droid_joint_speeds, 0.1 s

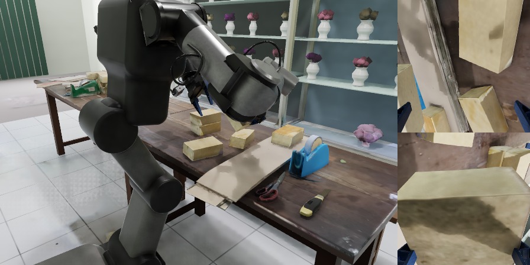R joints -9 -61 14 -118 91 -56 -66, 344 -131 183, 26 70 -67, -10 71 70, 82. L joints -49 70 -61 -122 -85 -42 44, 287 52 174, -2 -66 -75, 6 75 -66, 100. Camera -419 -903 514, 54 77 -36, 82 -57 0

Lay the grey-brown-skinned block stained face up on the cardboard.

[-0.58, -0.33, 0.42, -0.20, 1.03, -0.51, 0.70, 0.23, -1.01, -1.06, -0.59, -0.27, -1.50, -1.37, -2.19, 0.00]
